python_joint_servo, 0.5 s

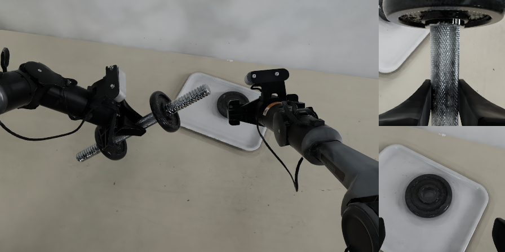R joints 20 110 -66 1 4 1, 477 -144 127, 68 21 -70, 30 -95 0, 106. L joints -7 100 -60 -61 50 102, 356 107 157, 20 -69 -70, -94 -33 6, 25. Camera 20 -66 724, 53 10 -84, 18 -98 0
right.servo_j([0.342, 1.923, -1.153, 0.017, 0.070, 0.020])
right.gripper.move(0.106)
left.servo_j([-0.128, 1.749, -1.054, -1.070, 0.875, 1.784])
left.gripper.move(0.025)

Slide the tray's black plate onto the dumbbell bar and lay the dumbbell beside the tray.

right.servo_j([0.367, 2.071, -1.249, 0.043, 0.038, -0.002])
left.servo_j([-0.128, 1.749, -1.050, -1.070, 0.875, 1.784])
left.gripper.move(0.000)
